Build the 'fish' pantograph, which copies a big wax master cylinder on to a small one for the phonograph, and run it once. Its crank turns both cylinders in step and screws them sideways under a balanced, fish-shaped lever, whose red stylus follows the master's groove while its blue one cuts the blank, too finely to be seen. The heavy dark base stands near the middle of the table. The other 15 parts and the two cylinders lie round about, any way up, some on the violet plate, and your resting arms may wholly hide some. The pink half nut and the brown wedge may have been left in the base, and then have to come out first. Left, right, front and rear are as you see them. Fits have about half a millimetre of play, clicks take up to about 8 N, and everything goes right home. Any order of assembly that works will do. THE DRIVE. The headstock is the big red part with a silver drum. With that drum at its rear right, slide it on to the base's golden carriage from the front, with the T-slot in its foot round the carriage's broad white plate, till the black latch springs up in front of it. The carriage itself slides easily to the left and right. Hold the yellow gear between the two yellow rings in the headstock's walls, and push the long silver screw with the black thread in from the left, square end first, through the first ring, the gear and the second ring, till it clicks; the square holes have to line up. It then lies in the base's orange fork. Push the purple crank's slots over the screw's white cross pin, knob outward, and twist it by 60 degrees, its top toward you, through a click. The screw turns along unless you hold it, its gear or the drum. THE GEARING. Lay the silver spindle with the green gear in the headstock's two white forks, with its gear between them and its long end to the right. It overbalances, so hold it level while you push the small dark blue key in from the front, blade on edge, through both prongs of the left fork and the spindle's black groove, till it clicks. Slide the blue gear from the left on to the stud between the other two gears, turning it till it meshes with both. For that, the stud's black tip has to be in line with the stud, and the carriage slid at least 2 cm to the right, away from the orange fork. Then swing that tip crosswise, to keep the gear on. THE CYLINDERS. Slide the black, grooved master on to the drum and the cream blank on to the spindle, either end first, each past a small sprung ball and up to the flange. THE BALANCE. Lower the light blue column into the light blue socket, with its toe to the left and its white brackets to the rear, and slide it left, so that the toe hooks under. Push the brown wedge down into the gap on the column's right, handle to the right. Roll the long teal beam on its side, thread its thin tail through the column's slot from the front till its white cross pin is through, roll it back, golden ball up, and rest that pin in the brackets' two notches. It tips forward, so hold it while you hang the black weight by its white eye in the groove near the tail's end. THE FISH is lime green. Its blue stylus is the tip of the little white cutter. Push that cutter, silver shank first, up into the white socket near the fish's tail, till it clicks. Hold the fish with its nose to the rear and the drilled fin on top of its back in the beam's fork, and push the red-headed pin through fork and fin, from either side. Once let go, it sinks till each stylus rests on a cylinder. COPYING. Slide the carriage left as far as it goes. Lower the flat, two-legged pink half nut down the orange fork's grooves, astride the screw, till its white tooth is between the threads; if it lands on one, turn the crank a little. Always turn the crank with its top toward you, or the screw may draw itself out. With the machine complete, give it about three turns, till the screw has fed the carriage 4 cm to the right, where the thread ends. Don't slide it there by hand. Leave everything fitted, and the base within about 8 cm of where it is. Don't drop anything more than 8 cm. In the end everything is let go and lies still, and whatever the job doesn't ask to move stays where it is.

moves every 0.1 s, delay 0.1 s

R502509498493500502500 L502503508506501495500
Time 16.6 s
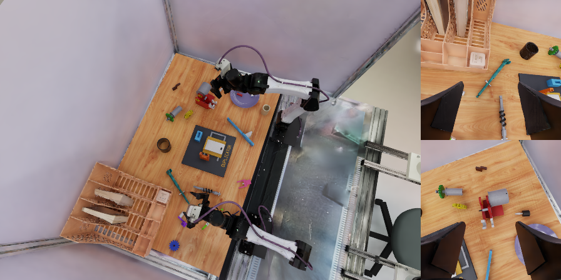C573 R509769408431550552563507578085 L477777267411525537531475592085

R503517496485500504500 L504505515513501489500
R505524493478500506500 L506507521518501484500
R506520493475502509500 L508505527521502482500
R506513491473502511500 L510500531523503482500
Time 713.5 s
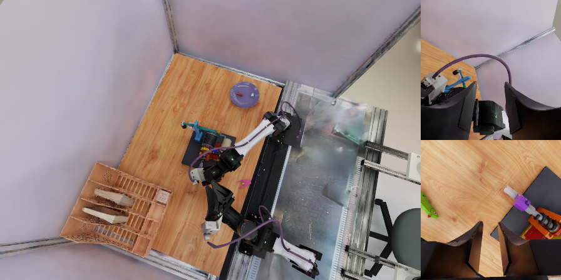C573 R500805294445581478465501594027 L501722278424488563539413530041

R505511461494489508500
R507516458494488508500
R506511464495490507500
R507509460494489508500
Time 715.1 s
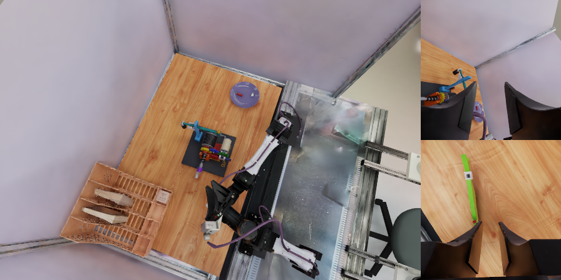C573 R511815264442566452436500577027 L501722278423488563539413531041

R508524483500494499500
R508524484500494499500
R508524484500494499500
R507522486500495499500
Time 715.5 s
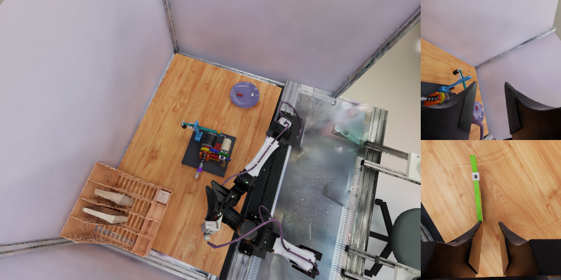C573 R512816261443565450434499575027 L501722278423488563539413531041

R506521488500495499500
R505520490500496499500
R504520492501496498500
R504519492501497498500
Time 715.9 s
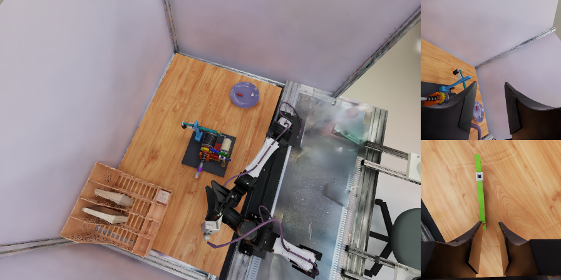C573 R513817260443564449433499574027 L501722278423488563539413531041

R504518492501497498500
R503516492500497498500
R502509494
R500500495
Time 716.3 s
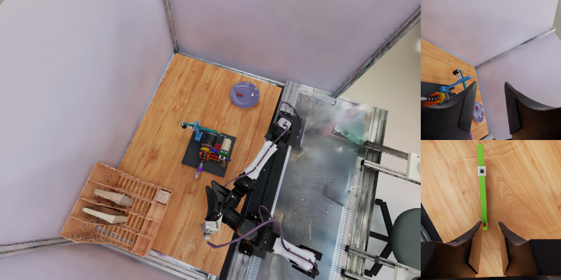C573 R514823259446567449431499572027 L501722278423488563539413531041

R499494497
R499495499
R499496500
R499496500
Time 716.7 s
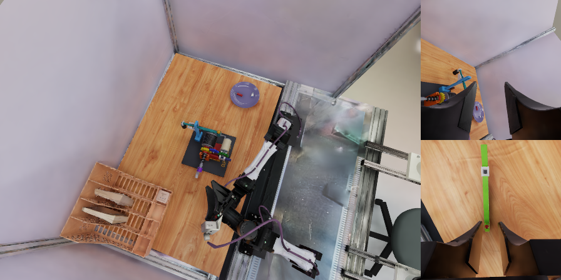C573 R514823258446566447430500572027 L501722278424488563539413530041

R499496500
R499496501
R499497501
R499497501
R500497500
R500497500
R500497500
R500497500
R500497500
R500497500
R497505497
R495511495
R493516493
R492519492
R492523492
R493524494
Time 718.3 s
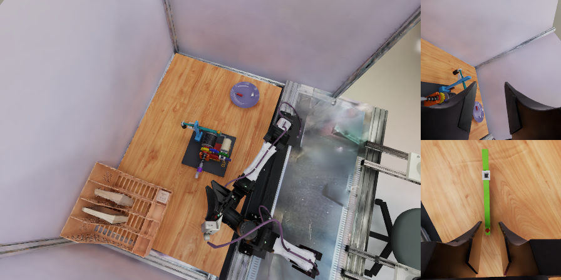C573 R513824257446565447430500572027 L501722278424488563539413530041

R494519495
R494516495
R493515495
R493516495
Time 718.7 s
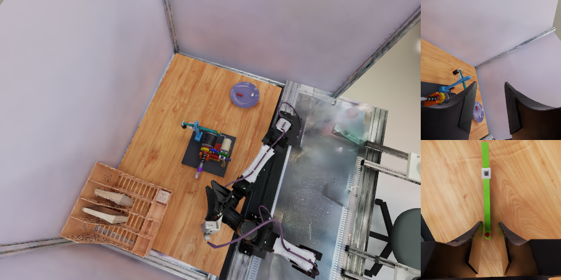C573 R512828256446566447430500572027 L501722278424488563539413530041

R493518496
R494516497
R495513498
R495510498
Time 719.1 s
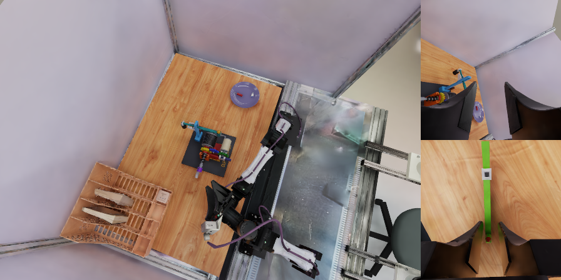C573 R512830255446566447430500572027 L501722278424488563539413530041

R495509498
R495509498
R495510498
R496510499
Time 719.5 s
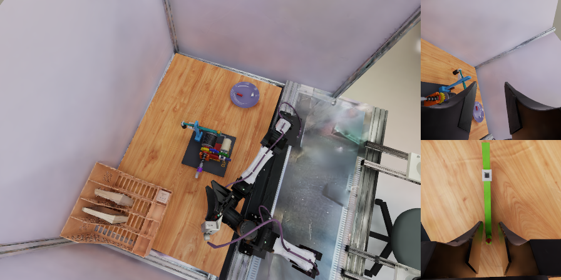C573 R511830255446565447430500572027 L501722278424488563539413530041

R498508500
R499503500
R500499500
R500497499
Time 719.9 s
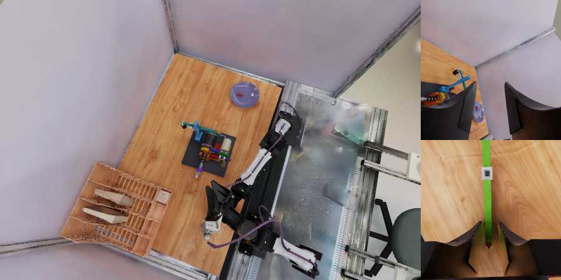C573 R511833254446566447430500571027 L501722278423488563539413530041

R500498500
hold
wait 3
R500499500501500500473
R500499500501500500473
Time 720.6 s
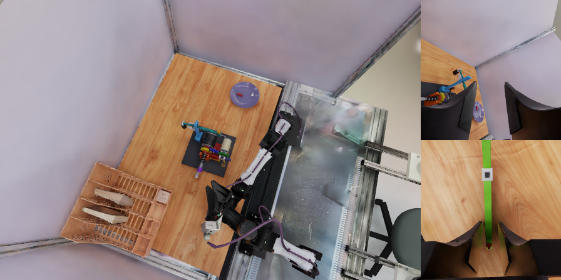C573 R511832254446566447430500571022 L501722278423488563539413530041

R500499500500500500483
R500500501501500500492
R501501502501500500492
R501501502501500500492
R501495502
R501488502
R501474502
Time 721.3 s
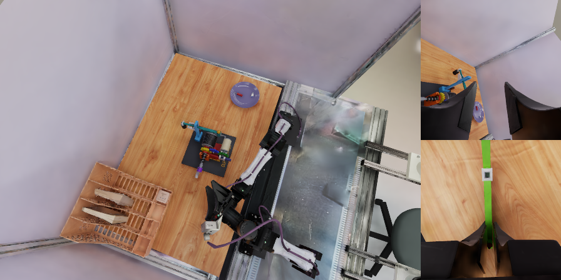C573 R511832254446566447430500571009 L501722278423488563539413530041

R500460502
R500461501
R500467501
R501474502
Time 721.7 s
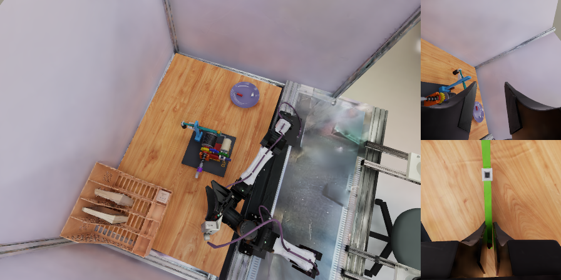C573 R511828254447567448430499571009 L501722278423488563539413530041

R500479501
R499480501
R499479500498501502492
R498480499497501502492
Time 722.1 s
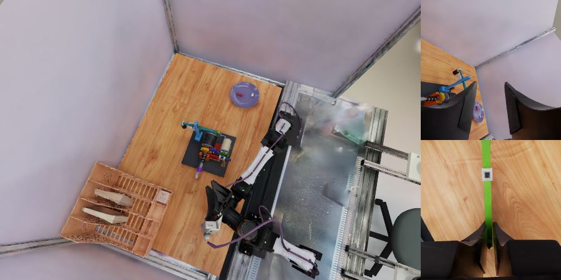C573 R512827255447568449430499571009 L501722278423488563539413530041

R498482498497500502492
R498489499
R499498500
R500505500
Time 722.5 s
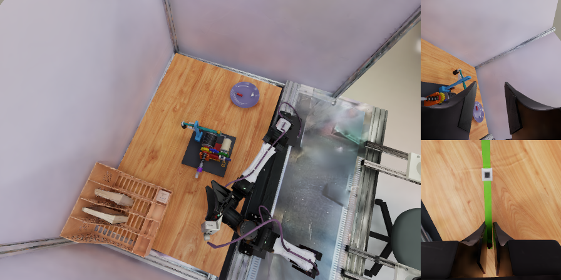C573 R511821254446565447430500571009 L501722278423488563539413530041

R500507500
R500506500
R500506500
R500506500
R500506500
R501506500
R500506500
R500506500
R500506500 L497512509498504494506
R500506500 L493525518496509488506
R501505500 L493525517496508488505
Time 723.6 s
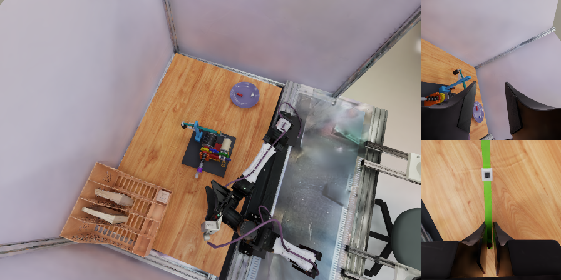C573 R511821254446565447430500571009 L500723279424489564538413531045

R501506500 L494534522495512483500
R501506500 L499537524495513481500
R501506501 L503539526495516478500
R501506501 L504542527495517476500
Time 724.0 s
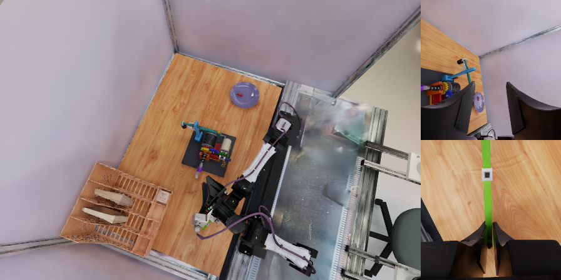C573 R511821254446565447430500571009 L496732284428504569527410533047

R501505501 L508542527496517474500
R501504501 L512541526497517474500
R501502501 L515538524498517474500
L518535522499517474500
